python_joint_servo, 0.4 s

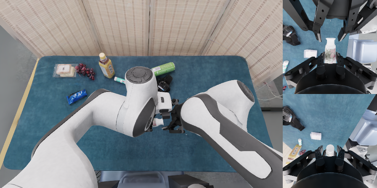R joints 17 -27 -11 -161 39 131 25, 346 -112 217, -1 55 -83, -100 -1 0, 52. L joints -7 -7 -30 -138 -16 126 20, 346 -47 204, -17 -9 -98, -99 2 17, 38. Camera 206 -14 858, 39 -1 -92, -8 -100 -2
right.servo_j([0.302, -0.473, -0.198, -2.804, 0.675, 2.285, 0.433])
right.gripper.move(0.052)
left.servo_j([-0.115, -0.123, -0.517, -2.403, -0.282, 2.191, 0.350])
left.gripper.move(0.038)

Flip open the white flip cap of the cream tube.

right.servo_j([0.298, -0.492, -0.193, -2.819, 0.667, 2.289, 0.452])
left.servo_j([-0.115, -0.120, -0.517, -2.399, -0.281, 2.191, 0.347])
left.gripper.move(0.000)
